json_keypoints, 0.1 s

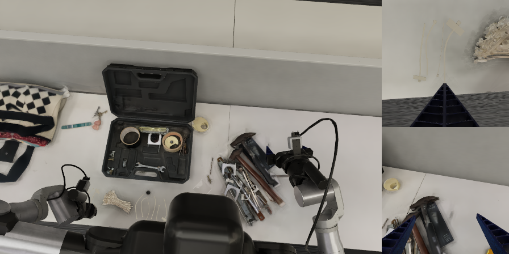R 427 -319 204, 75 22 -62, 26 -97 -3, 103. L 133 419 37, 5 0 -100, -7 -100 0, 1. Camera 49 2 1355, 35 2 -94, 8 -100 1
{"right": {"points": [337.0, -345.6, 278.0, 411.2, -259.5, 205.4, 443.2, -378.6, 201.6]}, "left": {"points": [127.0, 419.4, 157.2, 132.7, 408.5, 37.4, 134.2, 429.2, 37.4]}}

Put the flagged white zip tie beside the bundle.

{"left": {"points": [126.0, 420.3, 148.2, 131.4, 409.8, 28.4, 132.8, 429.8, 28.4]}}
